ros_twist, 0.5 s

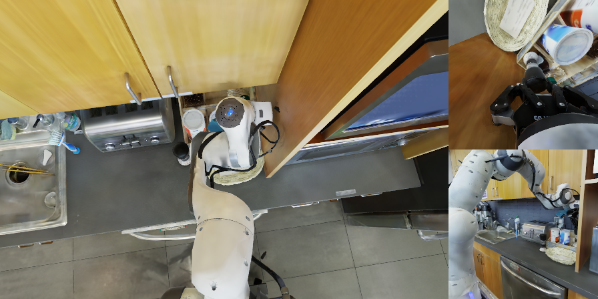R 722 -232 217, 27 -29 -92, 81 59 5, 54. Camera 395 -77 1164, 23 -5 -97, -17 -99 1

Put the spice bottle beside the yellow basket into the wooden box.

twist: {linear: {x: -0.004, y: -0.001, z: -0.026}, angular: {x: 0.00, y: 0.00, z: 0.00}}
gripper: {position: 0.015}
